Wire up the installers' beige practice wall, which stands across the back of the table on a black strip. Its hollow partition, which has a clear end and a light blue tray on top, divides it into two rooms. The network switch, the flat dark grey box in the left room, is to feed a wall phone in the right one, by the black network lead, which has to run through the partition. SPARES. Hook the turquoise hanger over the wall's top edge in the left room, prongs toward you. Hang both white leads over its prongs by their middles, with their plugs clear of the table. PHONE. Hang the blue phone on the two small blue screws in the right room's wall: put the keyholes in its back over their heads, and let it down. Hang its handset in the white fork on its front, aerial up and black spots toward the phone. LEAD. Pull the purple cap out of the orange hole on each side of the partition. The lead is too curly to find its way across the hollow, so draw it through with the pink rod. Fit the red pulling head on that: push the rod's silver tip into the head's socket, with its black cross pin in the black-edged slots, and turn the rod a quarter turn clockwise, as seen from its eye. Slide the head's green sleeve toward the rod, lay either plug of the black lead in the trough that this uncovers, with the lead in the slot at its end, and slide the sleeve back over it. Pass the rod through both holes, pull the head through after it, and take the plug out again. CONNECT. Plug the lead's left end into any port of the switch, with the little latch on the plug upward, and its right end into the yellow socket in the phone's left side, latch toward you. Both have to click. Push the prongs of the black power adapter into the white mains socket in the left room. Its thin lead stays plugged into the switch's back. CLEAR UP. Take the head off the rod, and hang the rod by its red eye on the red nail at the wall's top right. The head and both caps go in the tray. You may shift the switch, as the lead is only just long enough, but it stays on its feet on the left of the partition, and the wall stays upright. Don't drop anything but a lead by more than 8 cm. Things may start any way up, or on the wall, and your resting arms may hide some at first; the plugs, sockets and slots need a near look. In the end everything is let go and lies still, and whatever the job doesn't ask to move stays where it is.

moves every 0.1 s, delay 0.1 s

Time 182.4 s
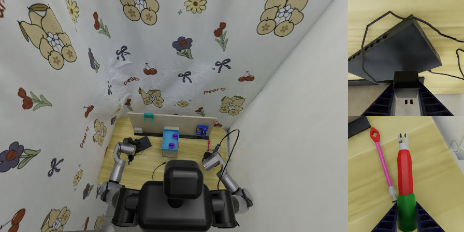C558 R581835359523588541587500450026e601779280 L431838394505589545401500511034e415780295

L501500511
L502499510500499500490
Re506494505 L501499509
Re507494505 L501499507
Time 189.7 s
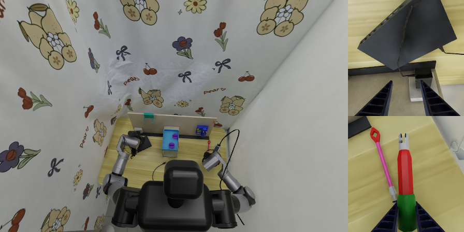C558 R581835359523588541587500450026e604776282 L440830398507591541402498519045e418777304

L515504482498508501500
L515504482497508502500e504506494
L519505477497510502500e505507493
L526506473496511501500
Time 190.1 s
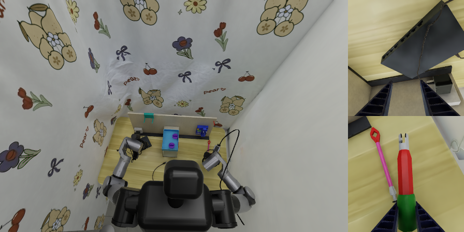C558 R581835359523588541587500450026e604776282 L448831389510593537406497533045e418779301

L516504482497507501500
L518503484498508502500
L523505479497510502500
L528506475497512502500
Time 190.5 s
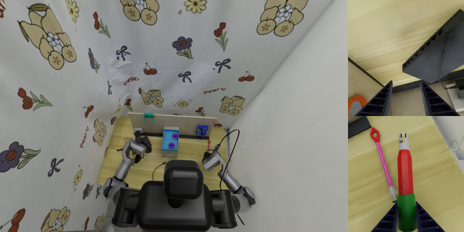C558 R581835359523588541587500450026e604776282 L456833381512594532411496545045e419781299

L517504484498508501500
L518504485498507502500
L524504481497509503500
L532504478497512502500
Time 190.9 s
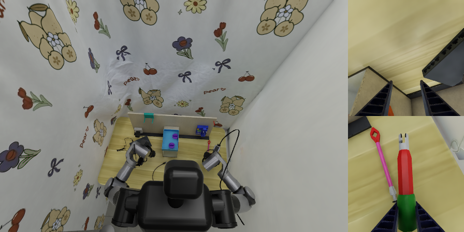C558 R581835359523588541587500450026e604776282 L465835373513596526417496556045e421782298

L519502488499508501500
L520503488499508501500
L526503485499510502500
L533504481499512501500
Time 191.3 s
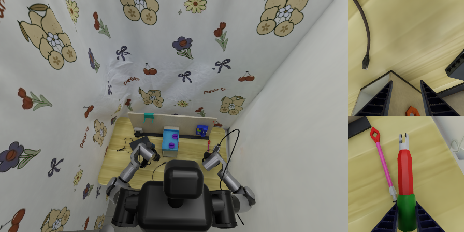C558 R581835359523588541587500450026e604776282 L474837366514596522425496566045e423783299

L520502489499507501500e501498506
L520503489500507500500e500498505
L525504487501510500500
L532505482501512499500
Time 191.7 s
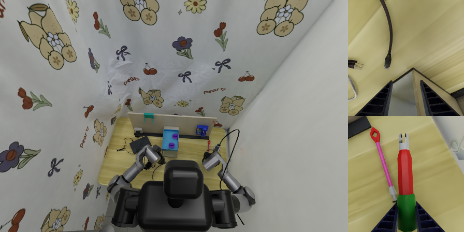C558 R581835359523588541587500450026e604776282 L484838361516597520434496575045e426783300

L521502489501507499500
L521503490501507498500
L527505487502510497500
L533506483502512496500
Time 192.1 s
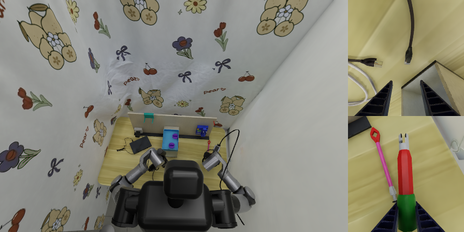C558 R581835359523588541587500450026e604776282 L495839355521596519444496583045e428785300

L520504489501507497500
L521503493501507498500
L529504494501510498500
L535504493501512497500
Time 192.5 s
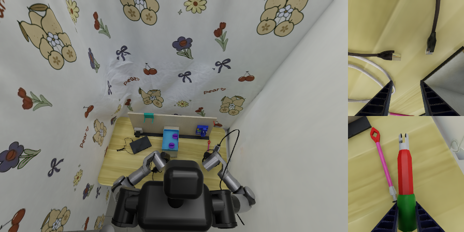C558 R581835359523588541587500450026e604776282 L505841351528594518456496590045e432786299

L533503498500512498500
L534502502499512499500
L533501506499511499500
L519501504499507500500
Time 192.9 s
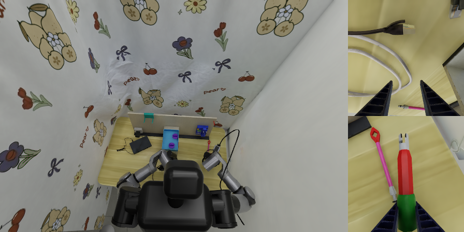C558 R581835359523588541587500450026e604776282 L520842350533594512472498596045e439785304

L514501505499505501500
L516501505499506501500
L517500505499506500500e511489519
L512501505499504500500e506488518
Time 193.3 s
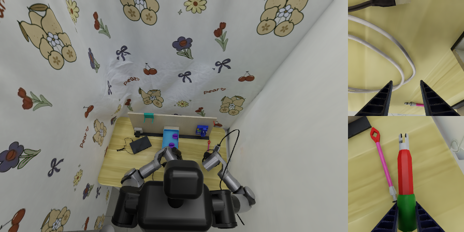C558 R581835359523588541587500450026e604776282 L527842351534594507481499598045e446783310

L508501506500503501500
L506501504500503501500
L507500502
L506500502500502500500
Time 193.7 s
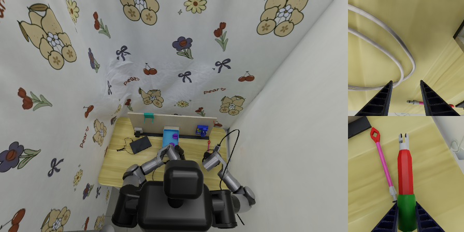C558 R581835359523588541587500450026e604776282 L531842353534594505485500599045e448780315

L506500502500503500500e501490512
L505500503e500488514
L502501505500502502500
L502500502
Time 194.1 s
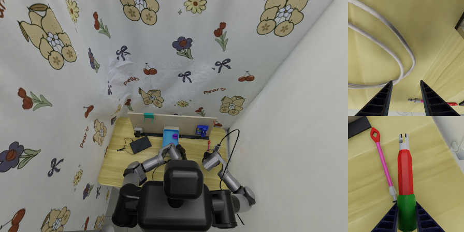C558 R581835359523588541587500450026e604776282 L534842353534594504488500599045e449777318

hold
hold
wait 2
L502508500
L505514500
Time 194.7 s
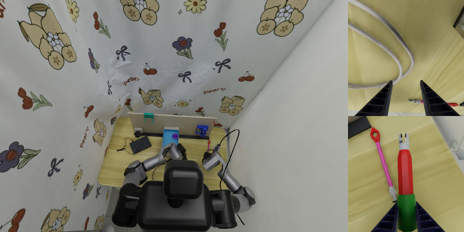C558 R581835359523588541587500450026e604776282 L534843354534594503489501599045e451776319

L504514499
L502512499
L502510499500500499500e498497504
L502509499e498495505
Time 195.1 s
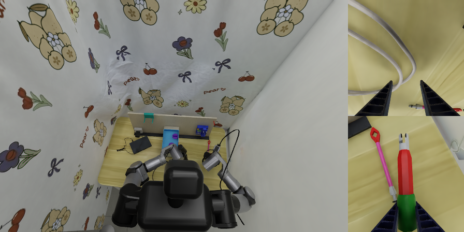C558 R581835359523588541587500450026e604776282 L536847353534594503489501599045e453777318

L499507502
L500505502
L501505501
L502505500
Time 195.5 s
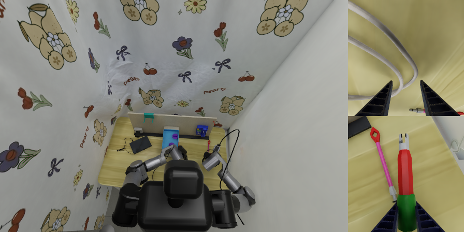C558 R581835359523588541587500450026e604776282 L537850353535594503489501599045e453775320

L502505500e501495505
L501504501e499493507
L498502503
L497502502
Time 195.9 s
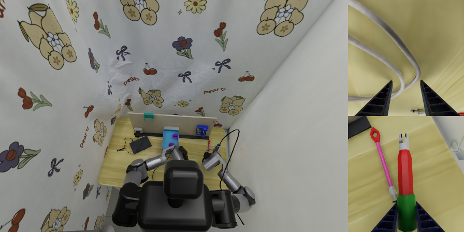C558 R581835359523588541587500450026e604776282 L538851353535594503490501599045e453774321

L497502501500499501460
L497502501500499501460
L498502500500500501468
L498502500500500500488
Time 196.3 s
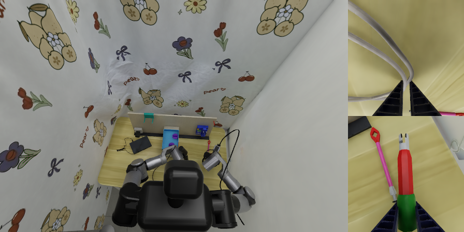C558 R581835359523588541587500450026e604776282 L538851354535594503489500599009e453774321

L498502500500500500494
L498501499500500500495
L498501499500500500495
L498502500
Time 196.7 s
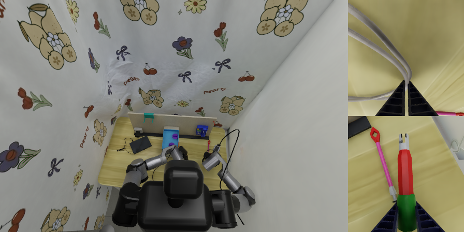C558 R581835359523588541587500450026e604776282 L538851354535594503489500599006e453774321

hold
hold
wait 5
L499478497
L499454494
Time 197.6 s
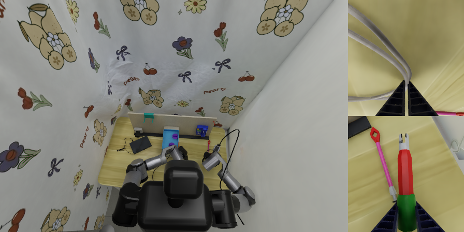C558 R581835359523588541587500450026e604776282 L537851353534594503489501599006e453773322

L503439495
L502439495
L497440496503501500495
L494440497504501500495
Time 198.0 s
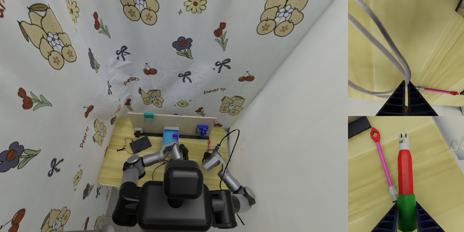C558 R581835359523588541587500450026e604776282 L536829350533594503489501599006e448769326

L489441497504501499495
L485442497505501499495
L481445498506501500495
L480446498506501500495
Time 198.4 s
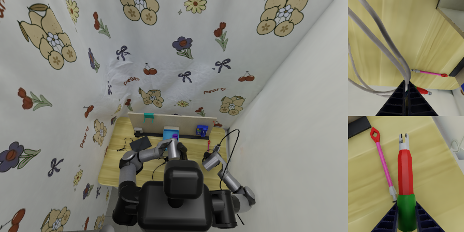C558 R581835359523588541587500450026e604776282 L530807348533594507489496599006e443761331

L474452500506501500495
L470457501506501500495
L468469502505501500495e467469505
L470477502505501500495e464468502
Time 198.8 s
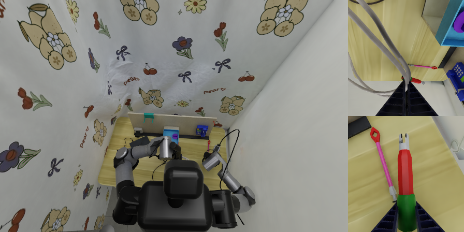C558 R581835359523588541587500450026e604776282 L518790348532594513490490599006e435753333

L472483503505500501495
L472487502504501500495
L467491504503501500495e463482488
L465493504503500500495e460480484
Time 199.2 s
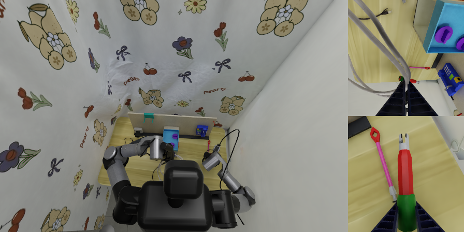C558 R581835359523588541587500450026e604776282 L506784349531593518492484598006e422744332

L479495503
L479496501502501500495
L471496502503501500495
L464496505504500501495
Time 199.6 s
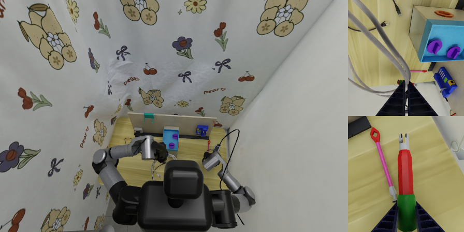C558 R581835359523588541587500450026e604776282 L494782350531593520492481598006e410739327

L478497502e478488483
L478496505503500500495e479487482
L471495507504500501495
L467495509505500501495
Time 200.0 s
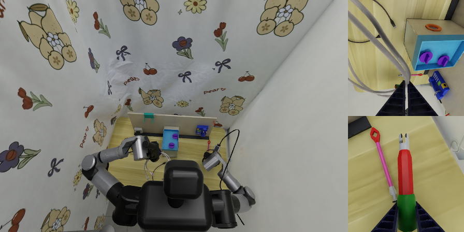C558 R581835359523588541587500450026e604776282 L483781352530592524493477597006e400735318

L471495514506501501495
L471494520508500502495
L477494518507500501495
L482494522508501502495
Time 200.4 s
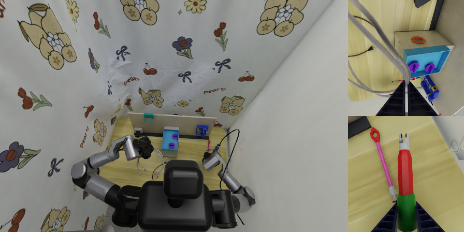C558 R581835359523588541587500450026e604776282 L471779359528590532495468595006e392731308

L484494529510501502495
L486493529509500502495
L490493530509500502495e501507501
L493493534511501502495
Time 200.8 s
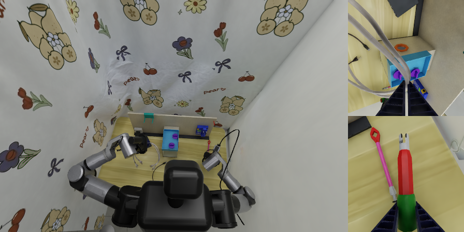C558 R581835359523588541587500450026e604776282 L465777370526586543497456590006e390730305

L495493535512502502495
L497496522507501501495
L498496521507501501495
L497493531510502502495
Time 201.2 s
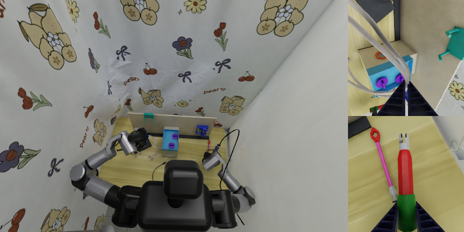C558 R581835359523588541587500450026e604776282 L462775382524581554500444583006e391733307

L496492536512502503495
L498494523508501502495
L500496522506501501495
L499494532507501501495
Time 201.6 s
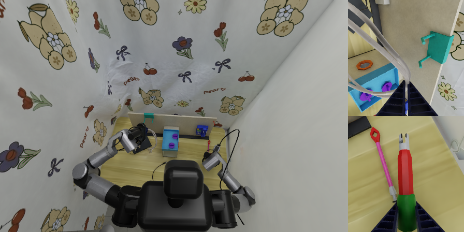C558 R581835359523588541587500450026e604776282 L461773393523574564503434575006e392735309

L499495530506500501495
L500497527503500500495e511512512
L502499525e513511513
L501498523
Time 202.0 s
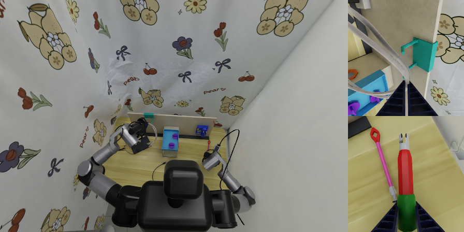C558 R581835359523588541587500450026e604776282 L460773405522570567505430571006e396739313

L501497514
L501497511
L502497512
L502497512
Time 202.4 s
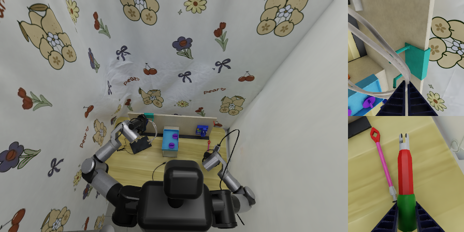C558 R581835359523588541587500450026e604776282 L460773411522570568504430571006e399740316

L502498509
L502498508
L503498507
L502497507
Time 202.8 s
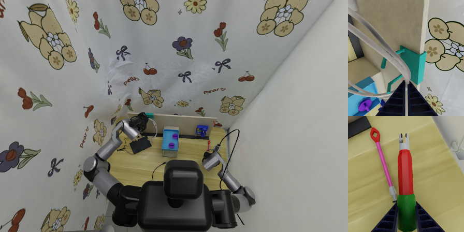C558 R581835359523588541587500450026e604776282 L460773414522570567504430572006e401741318

L502497506
L502497506
L502497504
L502497502
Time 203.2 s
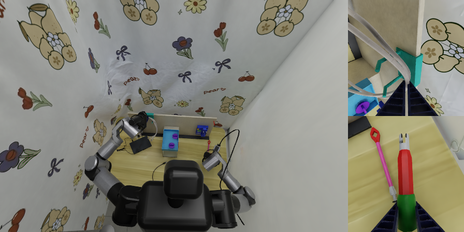C558 R581835359523588541587500450026e604776282 L460773416522570568504430571006e402741319

L503497501
L503497501
L501498501
hold
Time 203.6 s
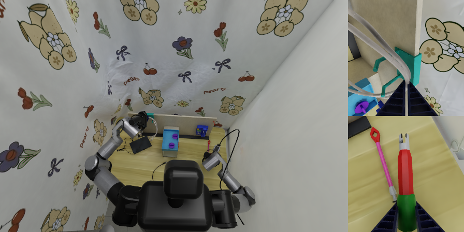C558 R581835359523588541587500450026e604776282 L461773416522570568504430571006e403741320

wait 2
L501506501
L501512502
L499514500
L498512500
L499510501
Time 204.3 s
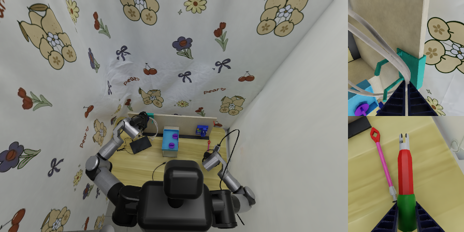C558 R581835359523588541587500450026e604776282 L461776417523570568504429571006e403743319

L499510500
L499509500
L498509500
L498508499
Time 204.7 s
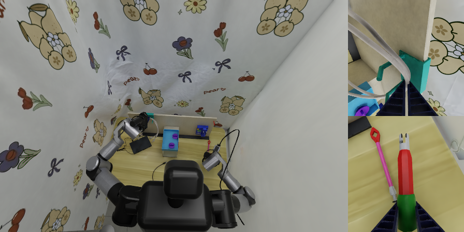C558 R581835359523588541587500450026e604776282 L461778418523569568504429570006e403744319

L498508499
L498509499
L498508499
L498507498499500500517
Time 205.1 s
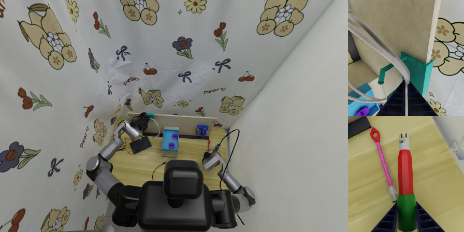C558 R581835359523588541587500450026e604776282 L461779418523569569504429570006e403745319

L499506498500500501517
L499505498500500501513
L500502499
L499502499
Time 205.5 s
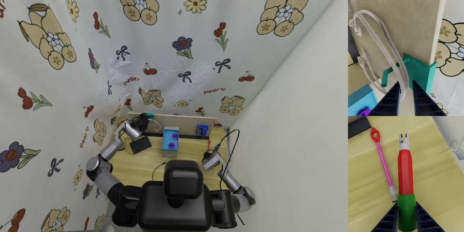C558 R581835359523588541587500450026e604776282 L461780418523569569505429570021e403745319

L499502499
hold
hold
hold
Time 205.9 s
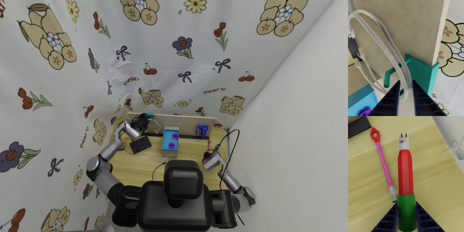C558 R581835359523588541587500450026e603777282 L461781418523569568505429570021e403745319

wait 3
R486503499499503500490
R471506498499507500490
R461508498499507501490
R475505499499504501490
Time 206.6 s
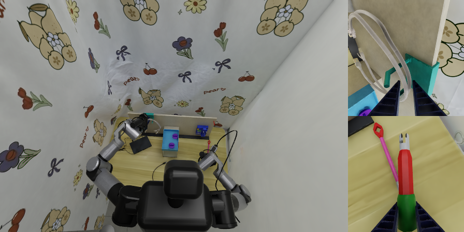C558 R574837359526589539583500445026e598780285 L461781417523569568505429570021e403745319

R476505499499504500490
R471506498499507500490
R462508497499507501490
R477505499500505500490
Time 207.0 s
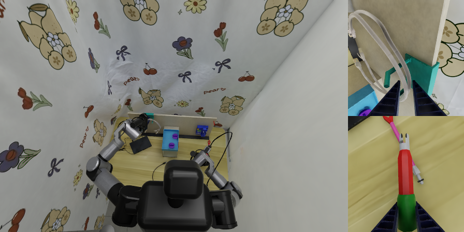C558 R562839358528589536578500438026e588784290 L461781418523569569505429570021e403745319

R476505499499504500490
R471507498499507500490e475503514
R462508498499507501490
R477505499499504500490
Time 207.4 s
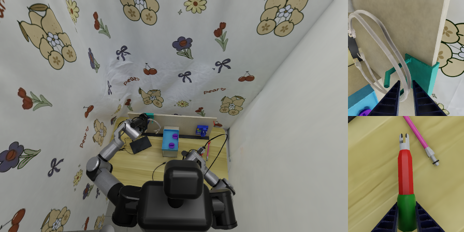C558 R550842358530590532572500431026e577786295 L461781418523569569505429570021e403745318

R478506498499504500490
R473510498499507500490
R479512498499504500490e487497511
R495512500e503495509
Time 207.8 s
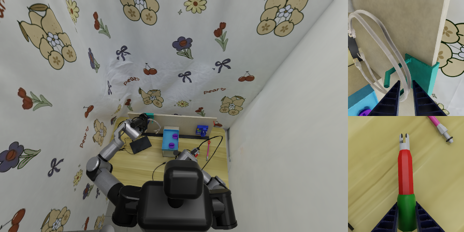C558 R540845357532590529567500426026e568786298 L461781418523569569505429570021e403745318

R503512501
R500512499
R500510499
R501508499e506497505
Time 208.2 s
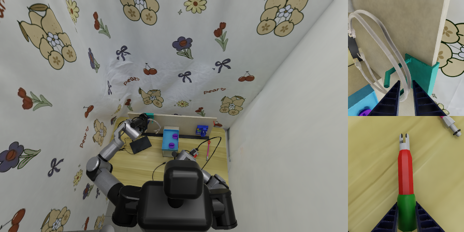C558 R539849358532590529567500426026e569785300 L461781418523569569505429570021e403745318

R500504499500500500520e508495507 L497490490
R501500501500499500520 L494480481
R497492497500500500516 L500483475498499498500
R494484494 L509493472496497496500
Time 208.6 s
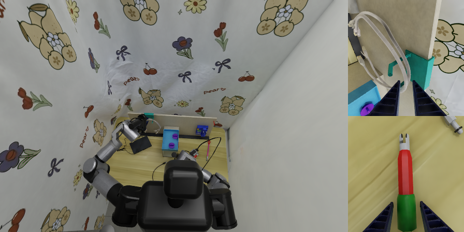C558 R540850357533590528567499426043e571784302 L459777413522570568504429571021e400743316

R497482498499498502500e508493510 L517505472494496495500
R502483503498496503500e515489514 L521512475494495495500
R509483506498496501500 L525517476493495494500
R504489503498497501500 L518512484495498496500
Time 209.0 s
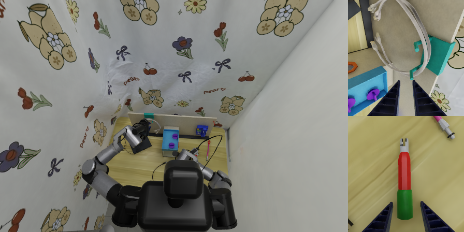C558 R540844357530591527569499428044e574781305 L466779402523573564493436576021e399744315

R513496510496496503500 L516511484495498496523
R523499516493493504500e527483511 L520514480494495495523
R532499521493493504500e531479513 L525517475493496495513e513520504
R520499514496495503500 L517510484495498497500e510515503
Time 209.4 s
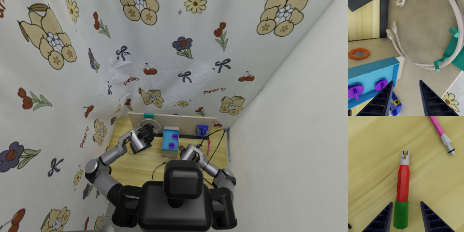C558 R546842361523595522575497434044e581777308 L473784394524577559484443581043e402748316

R519500511496495503487 L516509484495497497500
R520501511494492504487 L520512480493495496500
R529500515494493503492e520480509 L527515475492496495500
R517500509496496502500e514484508 L517508485496498497500
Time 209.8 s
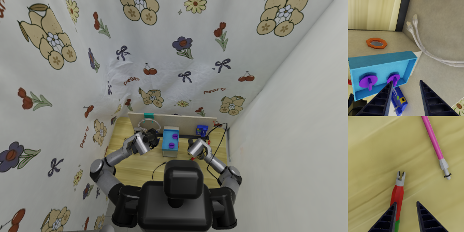C558 R555842366516597517582497443032e589772310 L480790386525581553476452585044e406753317

R517500507496495502500 L517509485495498498500
R517502504494491504500 L520513480493496498500
R525501507494492503500 L527514476492496497500
R515501504496495502500 L517508485495498498500
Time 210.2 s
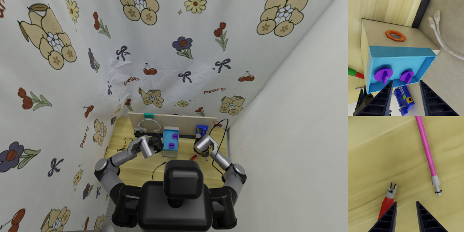C558 R562842368510599511588497453031e594767312 L487795378525585547469461587044e411757319

R514501503496495502500 L517508485495498499500
R516502502494491503500 L521512480493496500500
R522501505494491503500 L527514476492496500500
R514501503496495502500 L517508486495498501500
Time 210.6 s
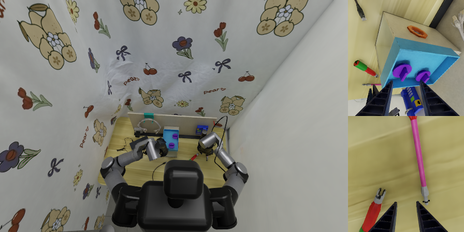C558 R569843369505600505593497464031e595763314 L495800371523589540464470588044e418761322

R514501503496495502500 L517509487495498502500e516493514
R516502502494491504500e500489509 L521512482493496504500e523491518
R521501504494492504500 L527515478492496505500
R515501503496496501500 L517509487496498503500
